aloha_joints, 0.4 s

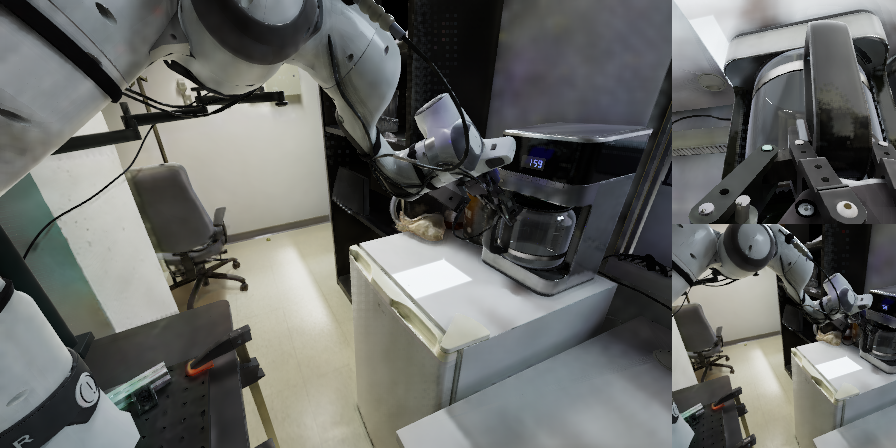R joints 18 56 -13 -77 -28 162 55, 856 119 167, 59 -18 -79, 28 96 0, 31. Camera 248 -297 462, 33 85 -42, 92 -40 -7
[0.321, 0.973, -0.224, -1.343, -0.483, 2.833, 0.957, 0.37]

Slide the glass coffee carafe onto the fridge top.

[0.522, 0.768, -0.410, -1.730, -0.571, 2.970, 1.159, 0.00]
